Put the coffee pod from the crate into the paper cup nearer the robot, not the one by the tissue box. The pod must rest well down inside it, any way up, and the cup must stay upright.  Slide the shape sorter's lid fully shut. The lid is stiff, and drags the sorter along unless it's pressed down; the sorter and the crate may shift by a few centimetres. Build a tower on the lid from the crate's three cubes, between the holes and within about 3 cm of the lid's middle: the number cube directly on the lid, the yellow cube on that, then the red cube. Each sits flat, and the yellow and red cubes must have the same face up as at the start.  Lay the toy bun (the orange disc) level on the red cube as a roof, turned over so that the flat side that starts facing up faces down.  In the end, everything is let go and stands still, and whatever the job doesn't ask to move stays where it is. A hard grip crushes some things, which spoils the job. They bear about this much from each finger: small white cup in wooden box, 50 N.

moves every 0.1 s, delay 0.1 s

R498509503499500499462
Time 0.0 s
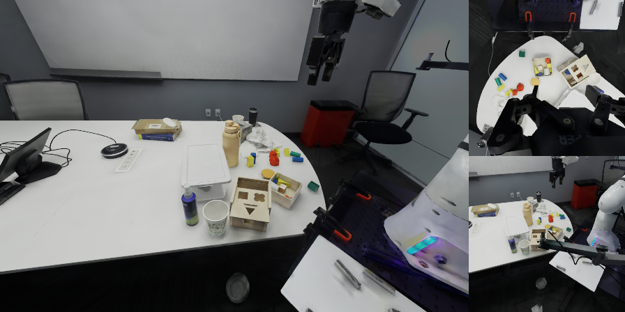C534 R559523377503600497430500429088e641439295

R497518505499499499462
R493537511498498498466
R490554517497498497476
R488572522496497495486
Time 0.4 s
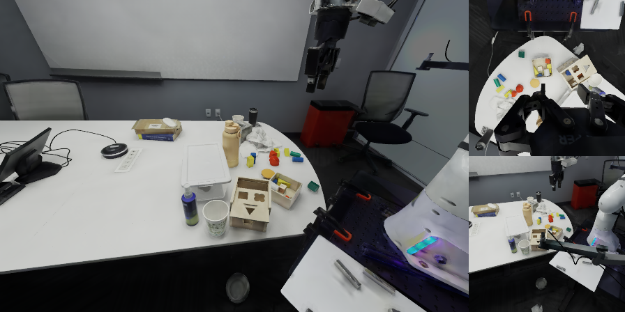C534 R558528378505600496430500429059e638437299

R487583526495496494500
R486589529495495493500
R486592531495495493500
R486592532495494493500
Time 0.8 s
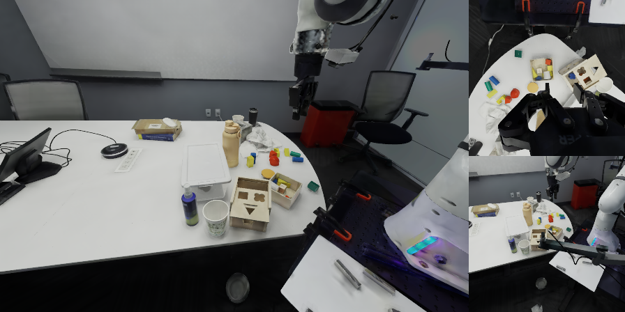C534 R554551383509599491432500427050e625435312

R486591532495494493500
R486590532495494493500
R487591531495495493500
R488592528495495493500
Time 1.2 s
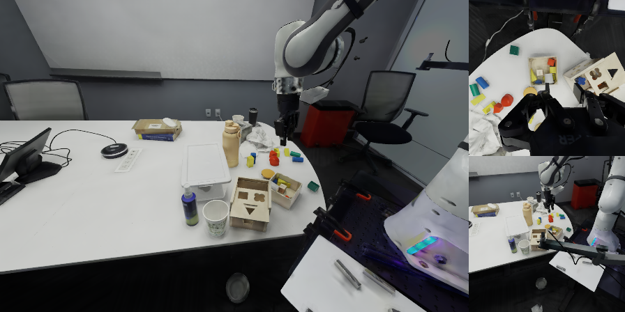C534 R551578389516598486435500424050e606439332

R489594527495495493500
R490589524495495493500
R491583522496495494500
R492566519497495496500
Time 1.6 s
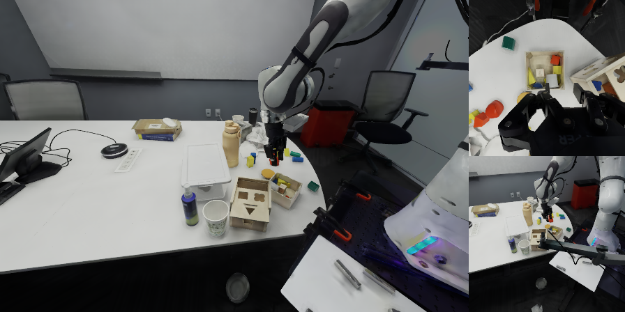C534 R549604393524595481437500422050e588452349

R494551516498496497500
R495530514499497498500
R497513512
R498503510
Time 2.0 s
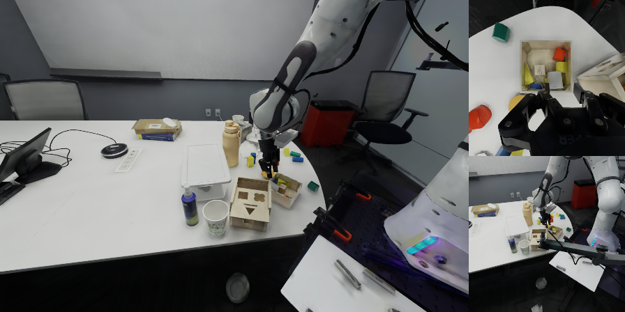C534 R547620395527594478438499421050e579464358

R500498508
R502497507
R503498505
R503498504
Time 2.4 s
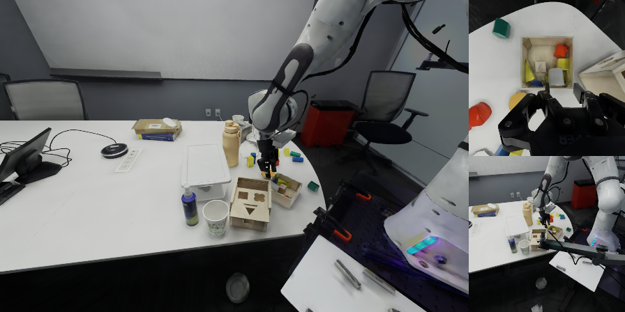C534 R546621397527594479439500421050e579465359

R502499502
hold
hold
hold
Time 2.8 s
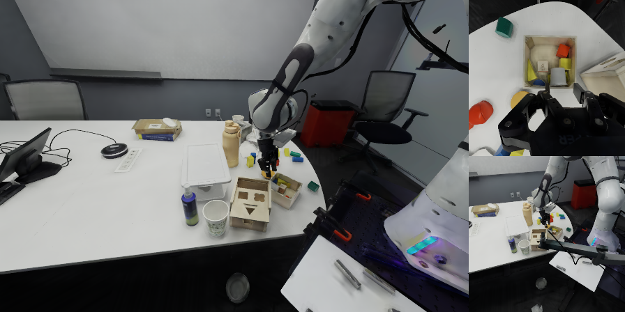C534 R547621398528594479440500420050e579465359

hold
R507499494500499500500
R513500490500497500500
R516513487
R516526487
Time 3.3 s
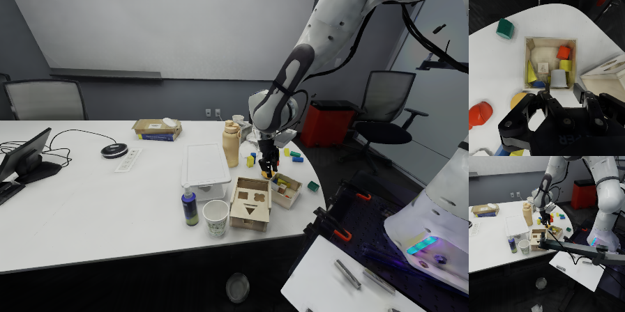C534 R548621397529593479441500419050e579465359

R511532491
R506536495
R503534498
R500531500
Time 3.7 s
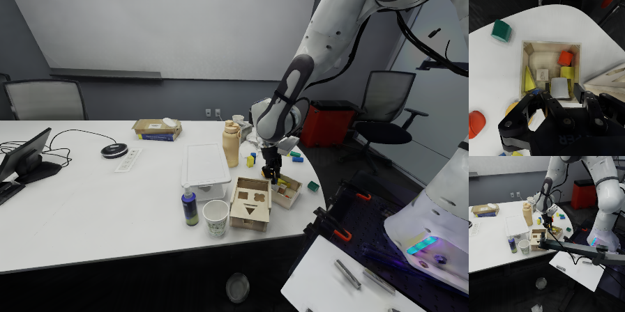C534 R552628394530593479442500418050e577468361

R498527503
R497525504
R497519505
R497513504
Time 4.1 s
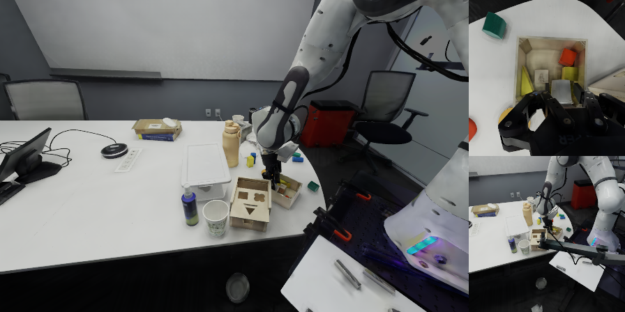C534 R553635393530593479442500418050e575473363

R497509504
R497506504
R497505504
R498505503
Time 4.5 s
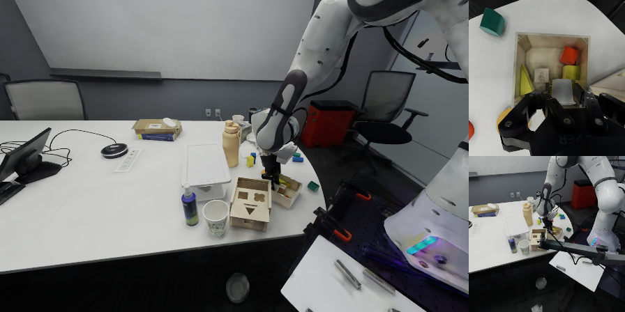C534 R552637394529593479442500418050e574474364

R499504502
R499503501
hold
hold
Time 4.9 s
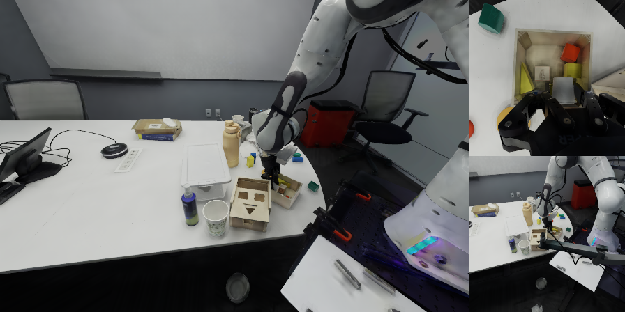C534 R552638394528594480442500418050e574475364

hold
hold
R500500500500500500460
R500500500500500500460
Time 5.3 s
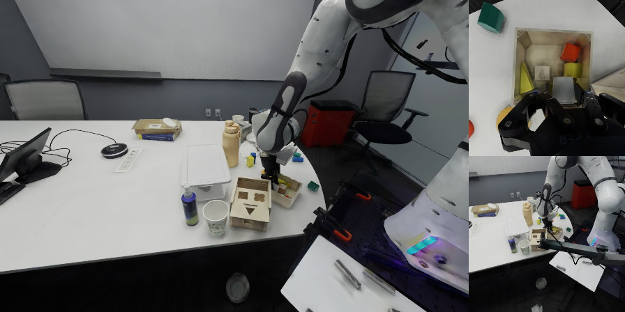C534 R552638394528594480442500418048e574475364

R500500500500500500460
R500500499500500500461
R500500499500500500461
R500500499500500500461
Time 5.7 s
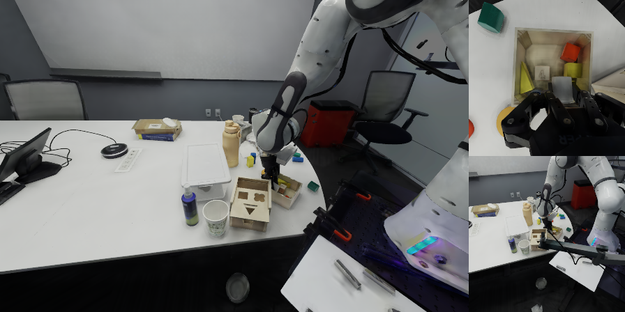C534 R552638394528594480442500418040e574475364

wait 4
R502494497
R504489495
R505480495
R506472495
R506460494500499501490
R506450493
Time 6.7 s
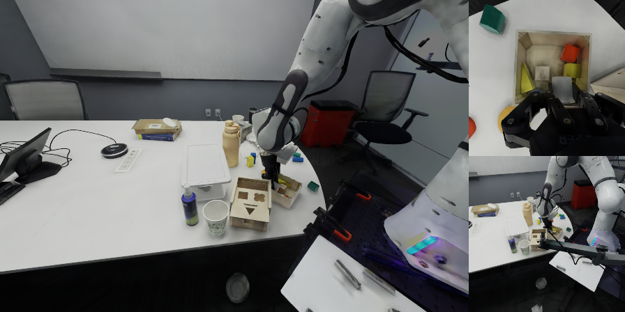C534 R552636394528594481443500418040e575473363

R505433491500496502490
R503420489501493503490
R495411482501490506490
R487407474501488507490
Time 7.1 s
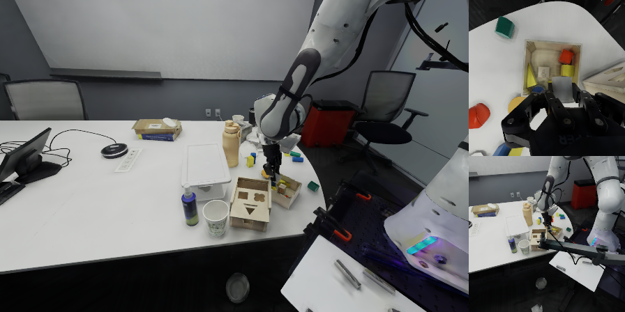C534 R550621395526595484445500416040e581462357

R471423461501487507490
R457440451502487507490
R447464443502487507490
R442482438501489506490
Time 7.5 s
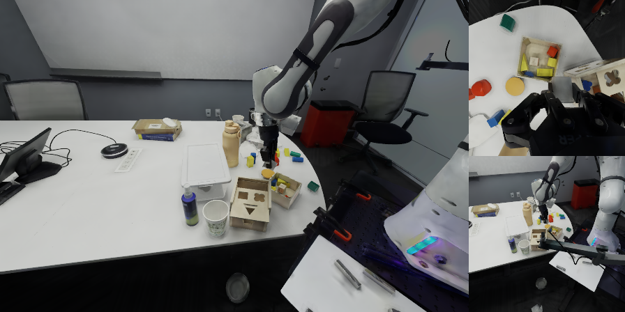C534 R539600387519598490456499410040e589449345

R440492439501490506490
R437497442501491507490
R435498445502492507490
R432499448502492507490
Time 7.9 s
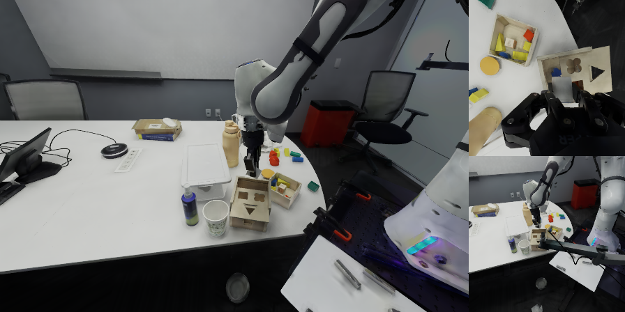C534 R520597369514599494468499405040e586448338

R430502449502492507490
R429504451502491507490
R438518460502491507490
R446532469502492506490
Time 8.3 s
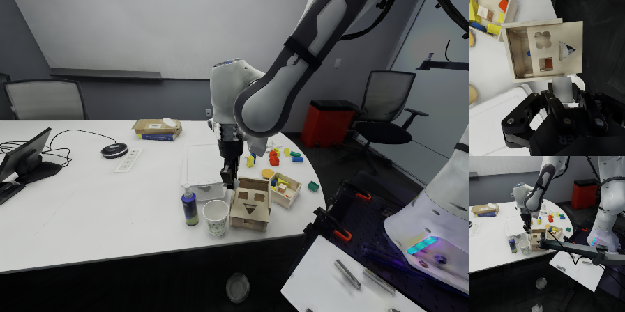C534 R500597352506600498478499403040e579451334

R466538482501494505490
R482540492501495503490
R492528500
R495515503
